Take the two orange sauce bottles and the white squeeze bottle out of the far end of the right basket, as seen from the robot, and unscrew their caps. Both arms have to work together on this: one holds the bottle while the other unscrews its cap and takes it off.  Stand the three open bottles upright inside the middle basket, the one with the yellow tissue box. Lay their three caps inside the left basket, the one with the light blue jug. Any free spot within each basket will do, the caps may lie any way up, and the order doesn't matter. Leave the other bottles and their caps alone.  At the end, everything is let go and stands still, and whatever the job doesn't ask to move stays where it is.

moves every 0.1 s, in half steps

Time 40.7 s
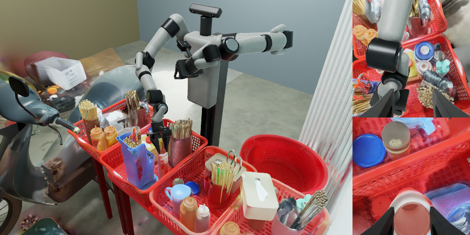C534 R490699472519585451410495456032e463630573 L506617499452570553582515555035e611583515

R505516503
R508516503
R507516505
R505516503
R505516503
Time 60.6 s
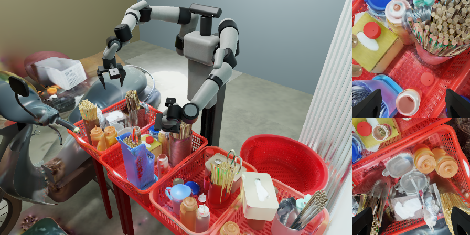C534 R432640518501600495408499461072e461576597 L494672483496581559599510492067e554600502

L466472522525472510530
L465472518524470508514
L462470518525470510500
L461468516525472510500
L462470515526470509500
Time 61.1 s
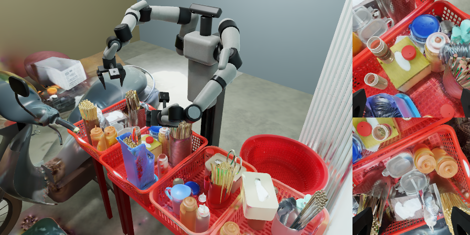C534 R432640518501600495408499461072e461576597 L485665488474565572597517520088e558600501

L461470516526470509500
L462472515525470510500
L461470513524470508500
L463472512525472507500
L461472513525472507500
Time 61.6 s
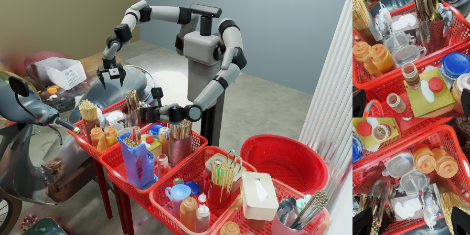C534 R432640518501600495408499461072e461576597 L474657492450545574586517548088e563599501

L461470513525470510500
L464472514526470509500
L464472511525470507500
L463472509525472507500
L463472512524472508500
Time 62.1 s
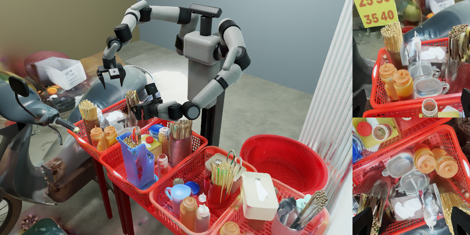C534 R432640518501600495408499461072e461576597 L463649496429523567570510571088e566598501

L463472512524472508500
L471480510521476505500
L476482506520480504500
L483488505515484502500
L486492505510488502500
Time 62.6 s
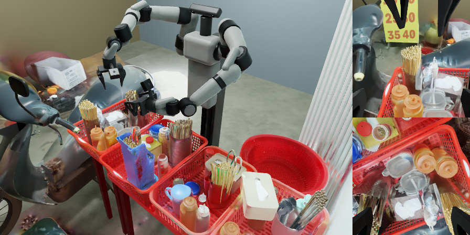C534 R432640518501600495408499461072e461576597 L455643498417509556556502583088e568598501

L494498503506492500500
hold
L503504500
L503502497
hold
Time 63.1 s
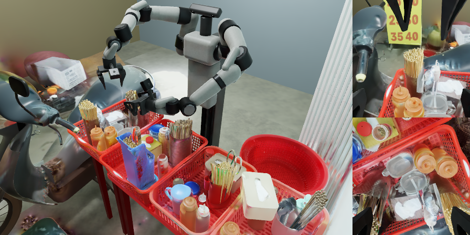C534 R432640518501600495408499461072e461576597 L455643498416508554554501584088e568598501

hold
hold
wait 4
R495504497500498500500e496504498
R478516485497492500500e489516494
R456532469493484501500e479534489
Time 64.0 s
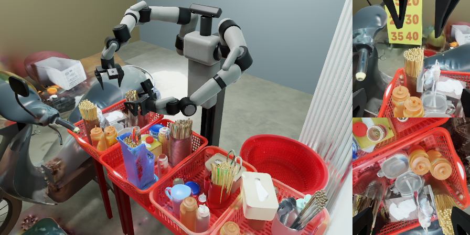C534 R429641515500600492410496457072e460578597 L455643498416508554554501584088e568598501

R441558467493478504500e471554486
R431582471496474504500e467568484
R425602479498470504500e466580483
R425620494501470501500e468588486
R434636513506470500500e472592490
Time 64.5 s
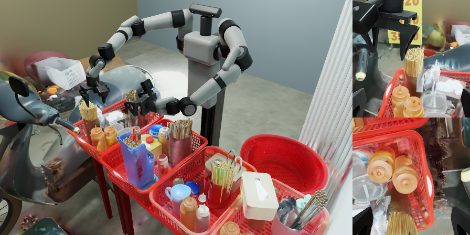C534 R409662509496599488424490435072e452595593 L455643498416508554554501584088e568598501

R444644531511472501500e478592493
R462640542514474498500e483586496
R476626545514478495500e490574498
R488602540512482495500e494556500
R496564528509488498500e497534500
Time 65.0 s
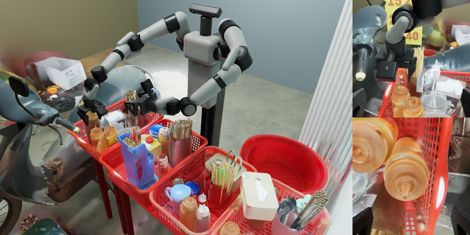C534 R401691519499600498438498421072e449613592 L455643498416508554554501584088e568598501

R502526511504496499500e500516500
hold
R500498497
hold
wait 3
R501512499
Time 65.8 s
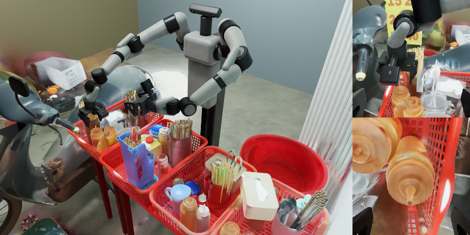C534 R401693519499600499439499421072e449615592 L455643498416508554554501584089e568598501

R501524499
R504530499
R504534502
R503532500
R503530497
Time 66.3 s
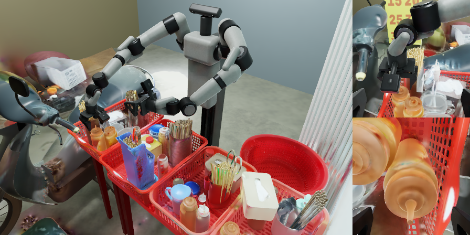C534 R401699519499600500439499421072e449617591 L455643498416508554554501584089e568598501

R503532497
R501530499
R501526499
R501522499
R500514497499498499460
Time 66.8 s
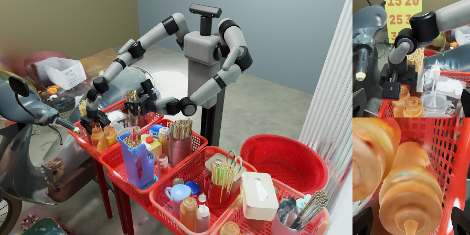C534 R401705519499600500439499421065e450621589 L455643498416508554554501584089e568598501

R501508499499498499460
R500502500500500500460
R500502500500500500460
R500502500500500500460
R500502500499500501460
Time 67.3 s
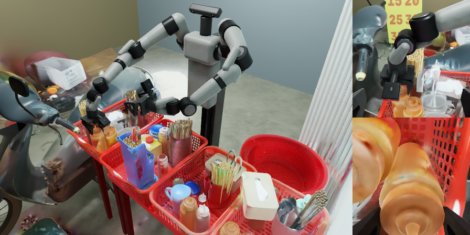C534 R401705519499600499439499421056e450621588 L455643498416508554554501584089e568598501

hold
hold
R499486501
R493468504
R488444508
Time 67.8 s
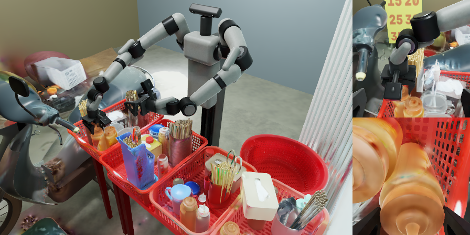C534 R402704520500600500440500420056e450619590 L455643498416508554554500584089e568598501

R478416509
R477392504
R481382503
R490380501
R492378500
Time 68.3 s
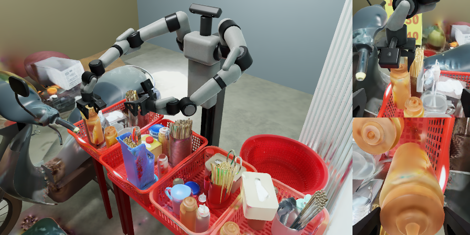C534 R399680521500600500440500420056e448607595 L455643498416508554554500584089e568598501

R499380499499514501490
R500382497499526501490
R531394486499530501490
R557404476499534501490e524434494
R578418470499534499490e529434485
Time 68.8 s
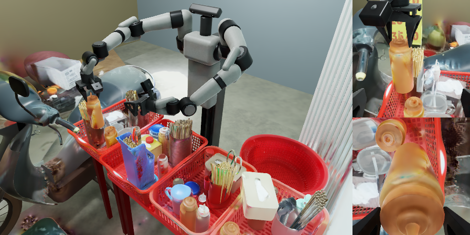C534 R406657520500600501421501438056e451594596 L455643498416508554554500584089e568598501

R584420462497532503490
R587422459497530503490
R588428464499532501490
R588432467497534500490
R590430465497532500490
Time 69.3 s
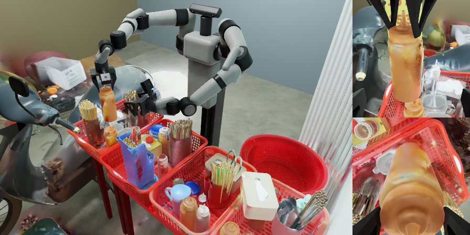C534 R427640512499600500406499465056e460583589 L455643498416508554554500584089e568598501

R585434466500530500490e565446453
R581438468500528500490e574446450
R562446474497524503490
R551452479497518503490
R527476492500512500490
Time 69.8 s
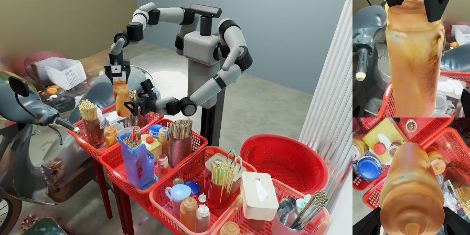C534 R444629505499600501401499484056e472575579 L455643498416508554554500584089e568598501

R507488499
R500496503
R497496503
R497496503
R500496503
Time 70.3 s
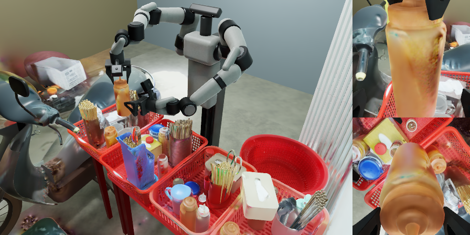C534 R444629505499600501401499485056e474574578 L455643498416508554554500584089e568598501

R501496501
R499496501
hold
hold
L466504519e475508499
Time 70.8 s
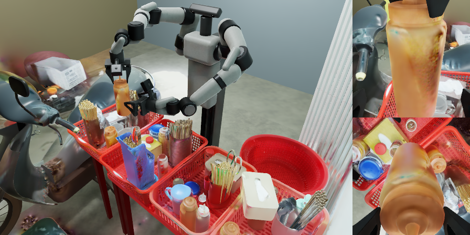C534 R444628505499600501401499486056e474574578 L455643498416508553553500585089e567598501

L409512557e432520502
L392510580e416524505
L437504559500506500500e450516504
L483500518
L504504486
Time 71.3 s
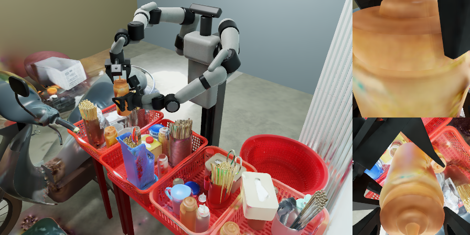C534 R444628505499600501401499486056e474574578 L440645509416508554555499584089e557601502

L500502492
L500502494
L500502494
L499500496
hold
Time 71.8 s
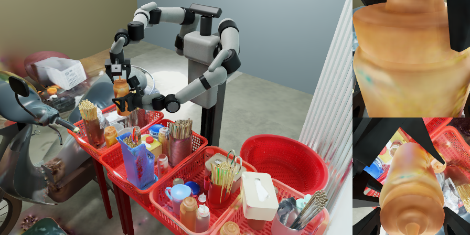C534 R444628505499600501401499486056e474574578 L440645508416508554554500584089e557601501

hold
hold
hold
L500500500500500500460
L500500500500500500460
L500500500500500500460
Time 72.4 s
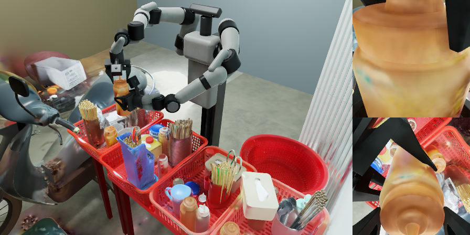C534 R444628505499600501401499486056e474574578 L440645509416509554554500584062e557601501

L499500499501500501460
L500500497501500501460
L500502497500500500460
hold
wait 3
R501500499499452499490
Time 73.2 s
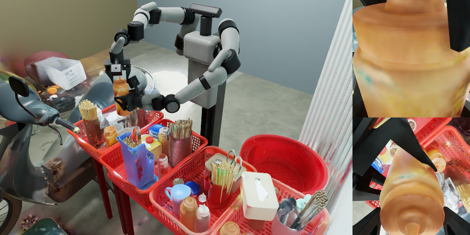C534 R444628505498600501402499480056e473574580 L440645508416508554554500584061e557601501

R501500499499404499490
R498500504499388499490
R495500507499390499490e470494565 L501500504
R498500504501390499490e476500548 L501500504
R498498504500390500490 L501498504
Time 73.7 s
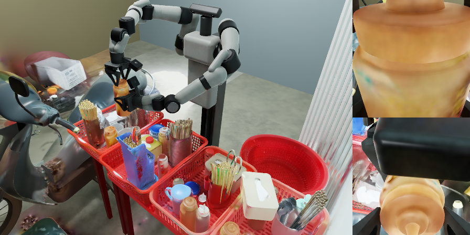C534 R444628505499600500465499406056e463574594 L440645508416508554554500584061e557601501

R497500503500390500490
R497502503500390497490
R494500503501438499490 L499494501
R496496504503486497490e516488485 L497490500
R511472512e530462503 L497492500
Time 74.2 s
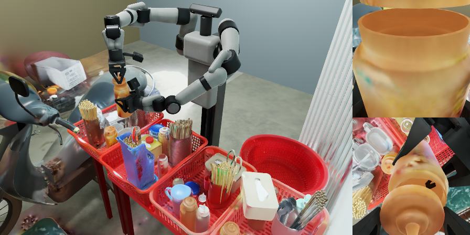C534 R442625508500600501521501402056e460577596 L441647508416509554554499584061e557602501

R526446517 L497492500
R537446526489508502490 L497492500
R530462540484520503490 L497494500
R522468542480528505490
R519466536477532504490e541452579
